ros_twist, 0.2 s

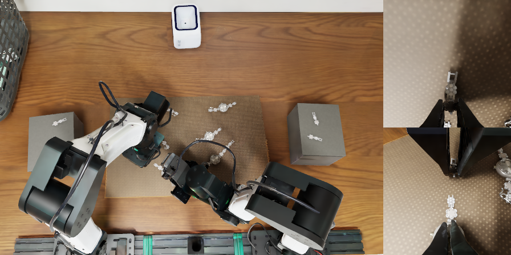R 196 67 22, 46 70 -55, 84 -55 0, 3. L 245 125 23, -4 1 -100, 82 -57 -4, 11. Camera -8 32 903, 36 -4 -93, -3 -100 3

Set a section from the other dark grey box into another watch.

right_twist: {linear: {x: 0.000, y: 0.000, z: 0.000}, angular: {x: 0.00, y: 0.00, z: 0.00}}
right_gripper: {position: 0.002}
left_twist: {linear: {x: -0.016, y: -0.022, z: -0.002}, angular: {x: -0.01, y: -0.02, z: -0.01}}
left_gripper: {position: 0.007}
